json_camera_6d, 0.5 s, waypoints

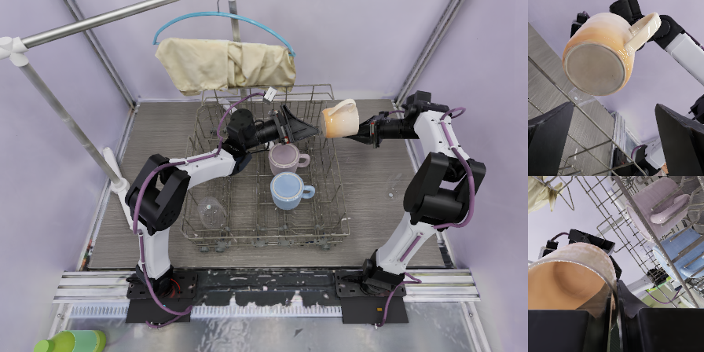R 249 -128 795, -83 -8 55, 18 90 40, 6. L 127 -129 752, 94 -34 3, 7 9 -99, 88. Camera 856, -1 -50 -87
{"right": {"position": [0.249, -0.128, 0.795], "rotation": [0.523, -0.436, 0.733, 0.181, 0.897, 0.404], "gripper": 0.006}, "left": {"position": [0.127, -0.129, 0.752], "rotation": [-0.332, -0.937, -0.107, 0.066, 0.090, -0.994], "gripper": 0.088}}

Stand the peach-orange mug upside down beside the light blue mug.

{"right": {"position": [0.244, -0.132, 0.781], "rotation": [0.482, -0.438, 0.759, 0.144, 0.894, 0.424], "gripper": 0.000}, "left": {"position": [0.127, -0.130, 0.751], "rotation": [-0.329, -0.939, -0.105, 0.064, 0.088, -0.994], "gripper": 0.089}}
